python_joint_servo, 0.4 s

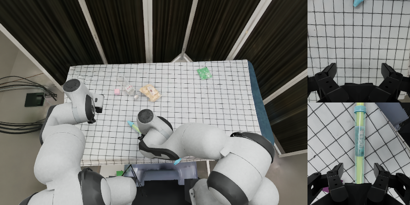R joints 5 7 42 -145 -9 150 136, 308 96 99, 0 0 -100, -81 59 0, 60. L joints 8 -16 12 -149 5 133 61, 391 394 201, 0 0 -100, -100 -1 0, 85. Camera 52 54 1166, 40 1 -92, 3 -100 0
right.servo_j([0.080, 0.121, 0.741, -2.526, -0.154, 2.612, 2.375])
right.gripper.move(0.060)
left.servo_j([0.134, -0.279, 0.217, -2.608, 0.086, 2.330, 1.063])
left.gripper.move(0.085)

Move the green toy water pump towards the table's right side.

right.servo_j([0.105, 0.176, 0.707, -2.521, -0.234, 2.647, 2.433])
